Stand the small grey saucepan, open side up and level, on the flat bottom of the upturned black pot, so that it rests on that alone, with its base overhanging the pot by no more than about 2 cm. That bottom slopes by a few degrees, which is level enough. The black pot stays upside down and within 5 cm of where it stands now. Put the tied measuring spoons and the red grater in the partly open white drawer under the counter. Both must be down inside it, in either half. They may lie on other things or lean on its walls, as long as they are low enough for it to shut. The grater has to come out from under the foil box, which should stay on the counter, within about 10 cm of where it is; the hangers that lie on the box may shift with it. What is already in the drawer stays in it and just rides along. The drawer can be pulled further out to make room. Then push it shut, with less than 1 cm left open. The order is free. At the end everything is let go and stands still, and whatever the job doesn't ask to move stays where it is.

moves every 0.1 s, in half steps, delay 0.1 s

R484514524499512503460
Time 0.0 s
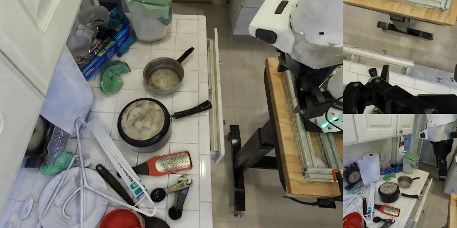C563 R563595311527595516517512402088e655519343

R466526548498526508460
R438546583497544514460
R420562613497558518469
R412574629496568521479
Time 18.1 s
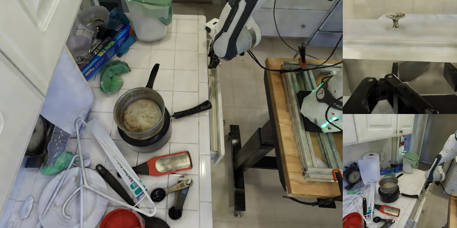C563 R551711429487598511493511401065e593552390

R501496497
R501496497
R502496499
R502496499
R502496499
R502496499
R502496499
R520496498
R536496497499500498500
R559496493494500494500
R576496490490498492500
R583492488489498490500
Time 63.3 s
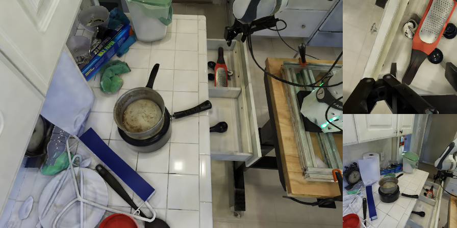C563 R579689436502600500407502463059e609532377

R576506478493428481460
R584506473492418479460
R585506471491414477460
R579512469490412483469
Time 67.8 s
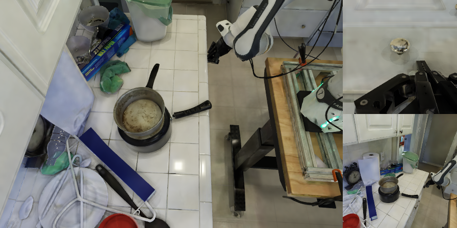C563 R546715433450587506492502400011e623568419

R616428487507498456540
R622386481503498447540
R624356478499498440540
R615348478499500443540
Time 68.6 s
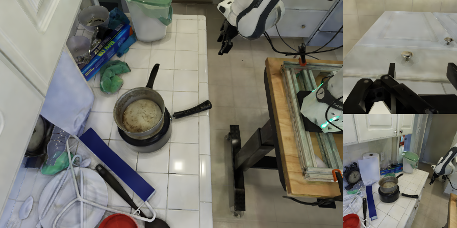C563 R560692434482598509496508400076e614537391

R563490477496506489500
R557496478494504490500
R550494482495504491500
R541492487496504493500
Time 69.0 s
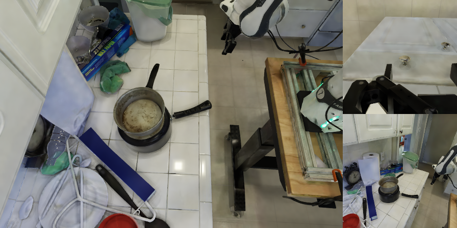C563 R565691432486599508495507400080e615534386

R527488491
R515490494
R505492497
hold
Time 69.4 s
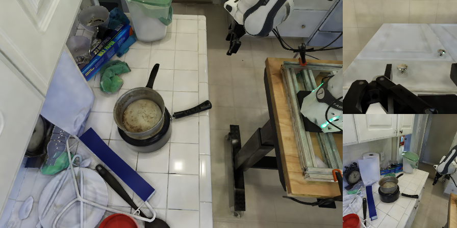C563 R569689430488599507494507400080e617532384

R497502502
R495504503
R494506501
R494506501
R494506501
R494506501
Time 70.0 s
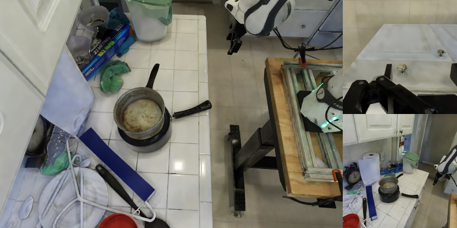C563 R569688430488599508494507400080e617532384

R494506501
R495506503
R495504503
R496504505
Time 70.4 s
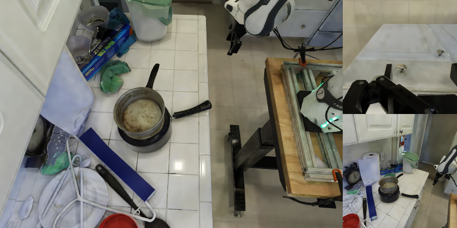C563 R569689430488599507494506400080e617532384

R496502505
R498500504
hold
hold
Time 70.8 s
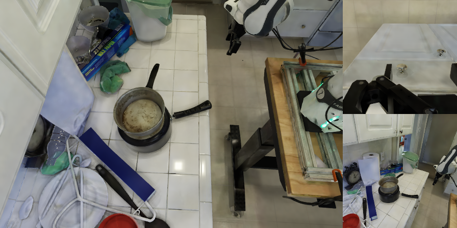C563 R568689430488599507494506400080e617532384

hold
hold
hold
hold
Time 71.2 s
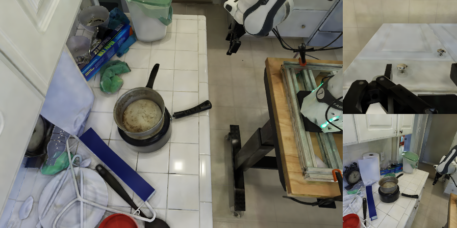C563 R568689431488599507494506400080e617532384

hold
hold
hold
hold
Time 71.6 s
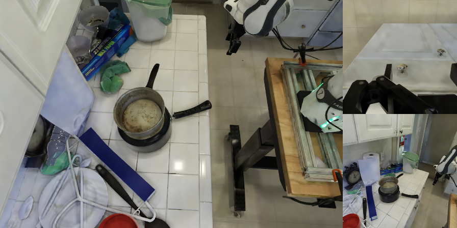C563 R568689431488599507494506400080e617532384

hold
hold
hold
hold
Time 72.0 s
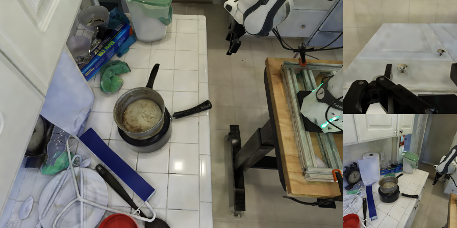C563 R568689431488599507494506400080e617532384

done
